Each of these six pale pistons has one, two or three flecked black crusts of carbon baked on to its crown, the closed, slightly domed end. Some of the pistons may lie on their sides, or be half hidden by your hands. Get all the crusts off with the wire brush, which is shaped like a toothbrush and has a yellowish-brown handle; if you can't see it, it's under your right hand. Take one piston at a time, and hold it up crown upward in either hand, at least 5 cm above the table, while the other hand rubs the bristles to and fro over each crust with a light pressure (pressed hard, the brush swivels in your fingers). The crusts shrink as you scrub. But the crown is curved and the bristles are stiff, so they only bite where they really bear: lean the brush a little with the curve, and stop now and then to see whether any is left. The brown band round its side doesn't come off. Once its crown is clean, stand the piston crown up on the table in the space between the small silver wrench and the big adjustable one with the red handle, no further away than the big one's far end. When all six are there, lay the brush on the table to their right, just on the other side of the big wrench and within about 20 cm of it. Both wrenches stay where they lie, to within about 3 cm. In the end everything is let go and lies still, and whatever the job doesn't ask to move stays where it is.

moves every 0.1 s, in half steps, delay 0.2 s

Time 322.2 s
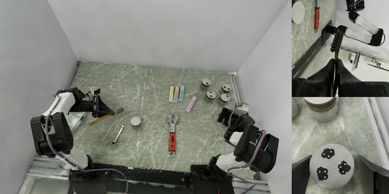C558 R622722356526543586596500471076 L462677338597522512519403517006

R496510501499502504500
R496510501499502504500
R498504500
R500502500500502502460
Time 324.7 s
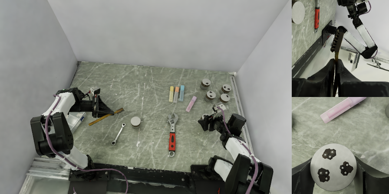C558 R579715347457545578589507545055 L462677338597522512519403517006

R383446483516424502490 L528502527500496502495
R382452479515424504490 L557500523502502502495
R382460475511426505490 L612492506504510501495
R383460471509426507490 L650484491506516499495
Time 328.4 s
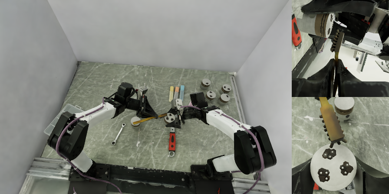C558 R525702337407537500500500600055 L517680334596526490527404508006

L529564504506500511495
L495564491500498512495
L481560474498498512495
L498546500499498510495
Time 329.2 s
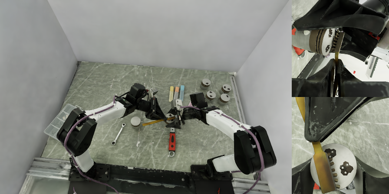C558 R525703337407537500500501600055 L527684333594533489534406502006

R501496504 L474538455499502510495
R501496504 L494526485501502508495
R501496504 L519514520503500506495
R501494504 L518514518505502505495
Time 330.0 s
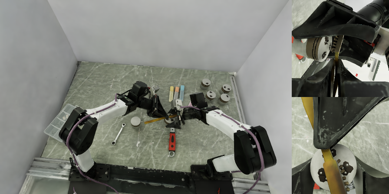C558 R525703337407537500500501600055 L528684334593536491536407499006

R499494504 L485480492468514486495
R498494502 L492490529462512485495
R498496502 L494504561460508485495
L495526557467504492495
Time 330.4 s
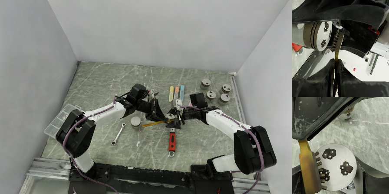C558 R525703337407537500500501600055 L526683330593532485533406504006

L494540533475502497495
L508524499485510496495
L520512481491514495495
L498516498489508495495
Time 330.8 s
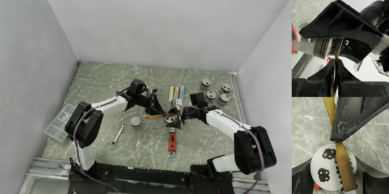C558 R525702337407537500500500600055 L526685338594527481530406517006

L472518518487500496495
L480518515490498499495
L497520506490500501495
L516518486490506501495
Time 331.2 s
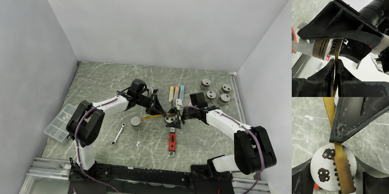C558 R525702337407537500500500600055 L526684339595525479529406518006

L527514474492512501495
L503518496490506499495
L476520517488498500495
L478522519488496502495
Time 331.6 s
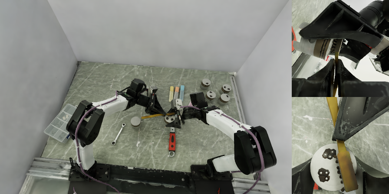C558 R525702337407537500500500600055 L526684338594525478529406520006

L495522511488498504495
L520518495494502503495
R501502496 L536512495500504500495
R501502496 L526498497511500493495
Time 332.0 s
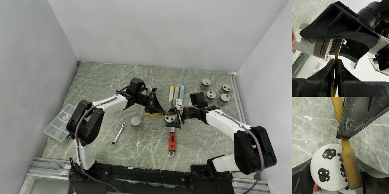C558 R525702337407537501500499600055 L525684340595524479529406521006

R501502496 L512484496522496483495
R499502496 L489490491527492478495
L473498481529490476495
L467502476527490478495
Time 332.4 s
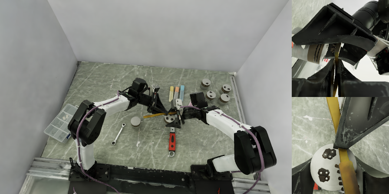C558 R525702337407537500500500600055 L528683339595522480526405517006

L465504478526492481495
L472514487516494486495
L479524495507496491495
L485520526505492493495
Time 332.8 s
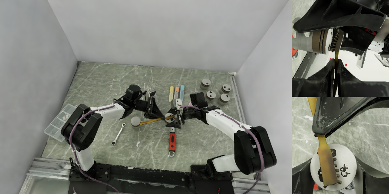C558 R525702337407537500500500600055 L523685333597516483518402508006

L484518550505488493495
L493522507506496497495
L506524455504504499495
L505518457500506498495
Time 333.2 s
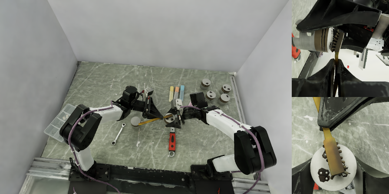C558 R525702337407537500500500600055 L521685336598513488514401504006

L495516480498506496495
R499498504 L487514522498500496495
R499498504 L482516551499492496495
R501498504 L493518509501498496495
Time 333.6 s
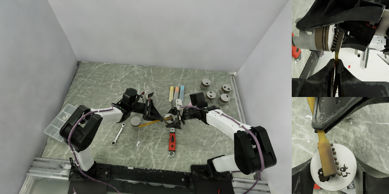C558 R525702336407537500500501600055 L522686333598512487513401503006

L506516455504506498495
L505516459500508498495
L494514483496506497495
L486518516490502499495
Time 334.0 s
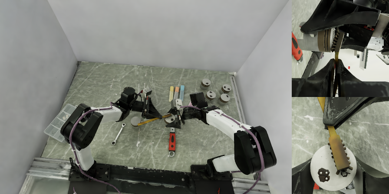C558 R525702337407537500500501600055 L521686334599511488511401502006

L478522535488500500495
L478518529486500504495
L480510517485500508495
L473506493482500518495
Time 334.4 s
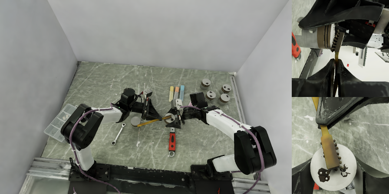C558 R525702337407537500500500600055 L520686334599509486510401504006

L465502476483500524495
L461484477489500524495
L465466482498498518495
L477476495502498514495
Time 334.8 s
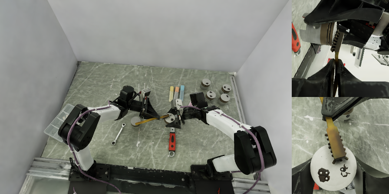C558 R525702337407537500500500600055 L517685334598515485516402512006

L486494500501498510495
L490510503499498506495
L493518505499498506495
L493514507
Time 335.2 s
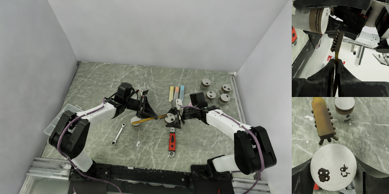C558 R525702337407537500500500600055 L515679332597520485521403511006

L493512509
L495510509
L499506506
L501504504
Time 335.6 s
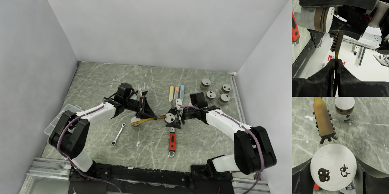C558 R525702337407537500500500600055 L514681332597521485523403512006

L502502502
hold
hold
hold
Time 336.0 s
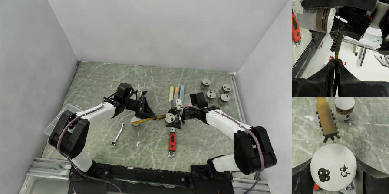C558 R525702337407537500500500600055 L513681333597522486523403511006

hold
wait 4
L527508503501500508495
L553518505504498518495
L575518506508502517495
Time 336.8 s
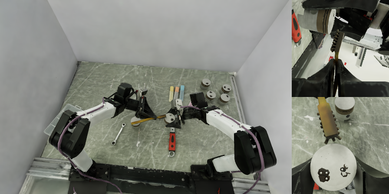C558 R525702337407537500500500600055 L514681333597522486524403511006

L586516495510506515495
L557528491505504509495
L527540492503502508495
L495542478497500508495
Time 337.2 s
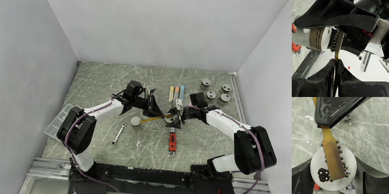C558 R525702337407537500500500600055 L525682334595528485529405506006

L481536464495500509495
L496524488499500506495
L514518514497498508495
R499498504 L509516507499500506495
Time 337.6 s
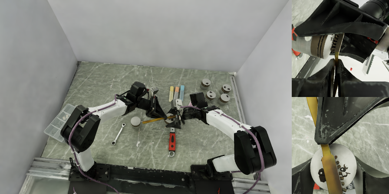C558 R525702336407537499500501600055 L527685334594529485530405505006

R499498504 L501516492503500506495
R498498502 L481520462499500508495
R498498502 L471526447497500510495
R498498502 L488520473497500510495
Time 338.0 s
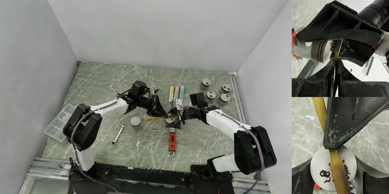C558 R525702336407537500500501600055 L528685336594530486531405505006

R498498502 L515514506497502508495
R498498502 L514516500499502506495
L504516485
L482522456499502508495
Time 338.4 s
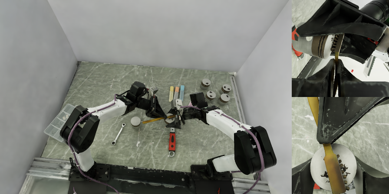C558 R525702337407537500500501600055 L527685336594531487532405505006

L470528439495502511495
L490522467495502511495
L514516502495502509495
L514516496497504508495
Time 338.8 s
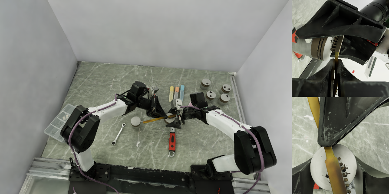C558 R525702337407537500500500600055 L527685335594532488532405503006

L504518483501504506495
L483514450494506503495
L473510429488510502495
L475496445473514497495
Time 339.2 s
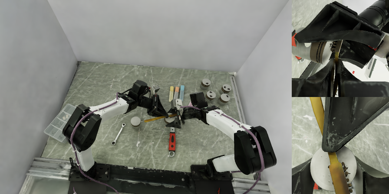C558 R525702337407537500500499600055 L529685336594532487533406503006

L480482470461516491495
L487488508456514488495
L491498541456510488495
L491512543465506492495
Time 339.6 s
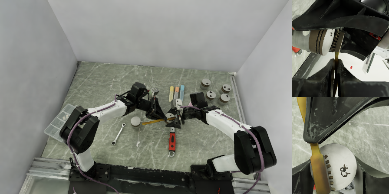C558 R525702337407537500500499600055 L526684332594530482531405508006

L491522527475502497495
R499502496 L502518504486502500495
R499502496 L511514493494502501495
L491518509492496503495
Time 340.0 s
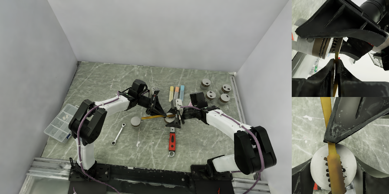C558 R525702337407537500500499600055 L526684337594521473527406522006

L467522526490492503495
L479522523491490505495
L494522515491492507495
L513516492493500507495
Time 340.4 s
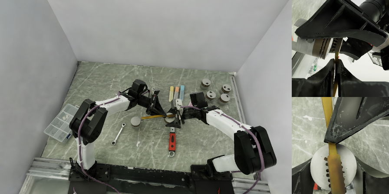C558 R525702337407537500500499600055 L525684338594519472526406523006

L525512475495506505495
L501514494493500505495
L475518511490494503495
L483518510489494506495
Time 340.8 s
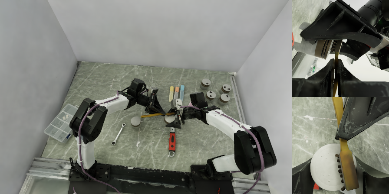C558 R525702337407537500500500600055 L525685339594520474526407524006

L498518500489496507495
L516514480491502507495
L524510471493508505495
L501514492491502505495
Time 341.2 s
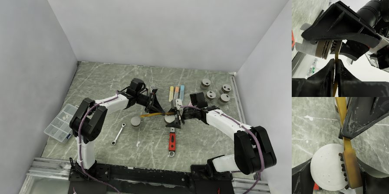C558 R525702337407537500500500600055 L525685341595519475526407525006

L477518509486496504495
L481518509487494506495
L496518499487496508495
L510518485487500512495
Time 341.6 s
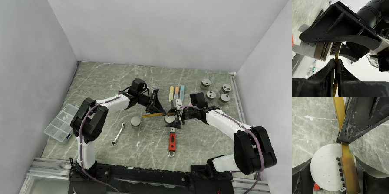C558 R525702337407537500500500600055 L526685340595519474526407525006

L519520477486502514495
L516500482493500509495
L514480486502502504495
L477476477512498498495
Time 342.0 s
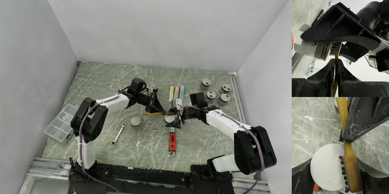C558 R525702337407537500500500600055 L526685341594520474527407527006

L446472469521494493495
L418474456525490491495
L403474452527488488495
L432482471523490491495
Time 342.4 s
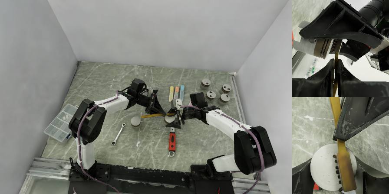C558 R525702337407537500500500600055 L524684338594522476528407524006

L463490481517496494495
L488498487510500497495
L492504487
L494504487
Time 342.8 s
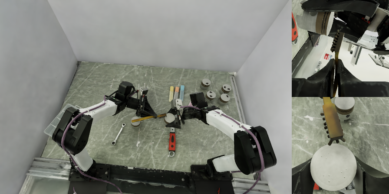C558 R525702337407537500500500600055 L514681335596520483523404517006

L494504485
L494502487
L497496490
L499492496
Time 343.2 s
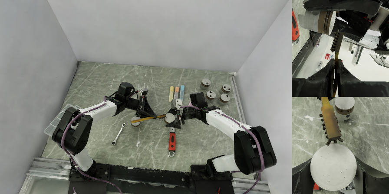C558 R525702337407537500500500600055 L513682334596520483523404517006

L500494498
hold
hold
hold
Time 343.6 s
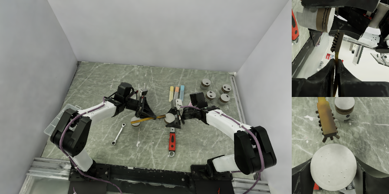C558 R525702337407537500500500600055 L513681333597520483522404515006

hold
L532514510504494512495
L563524522509488523495
L592520522513492523495
L608512524516498516495
L576526523510498513495
